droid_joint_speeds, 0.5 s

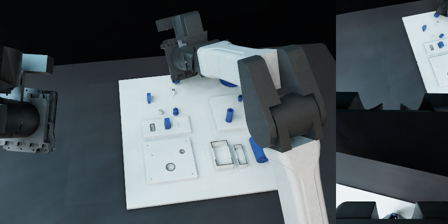R joints 13 130 98 -8 0 0, 574 -119 45, 75 17 -64, 22 -97 0, 12. L joints -16 73 67 -46 0 0, 297 169 178, 59 -16 -79, -26 -97 0, 30. Camera -112 -3 708, 64 -9 -76, -15 -99 -2

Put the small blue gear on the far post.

[0.00, 0.04, -0.01, 0.04, 0.01, 0.00, 1.00, 0.00, 0.00, 0.00, 0.00, 0.00, 0.00, 0.60]
